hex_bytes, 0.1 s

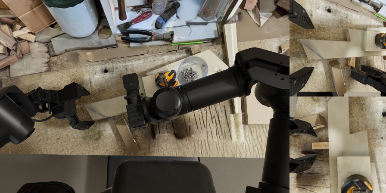R -35 794 106, 0 100 0, 98 0 21, 56. L -235 783 151, 41 91 10, 23 0 -97, 108. Camera 854, -4 97 25, 100 4 0

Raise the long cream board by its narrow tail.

7F88098348008008007C87FB7FF835800800800000
